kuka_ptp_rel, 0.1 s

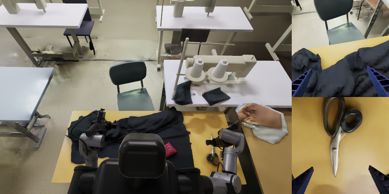R joints -11 -50 -17 -78 -47 87 74, 317 -546 96, 7 -5 -100, 3 100 -4, 103. L joints -7 8 8 -136 14 84 93, 436 233 244, 79 -9 -61, -12 -99 0, 103. Camera -83 -34 1297, 56 0 -83, 1 -100 1

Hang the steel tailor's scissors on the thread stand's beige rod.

R: PTP_REL {A1 -0.25, A2 -0.09, A3 0.09, A4 0.97, A5 0.13, A6 0.50, A7 2.87}
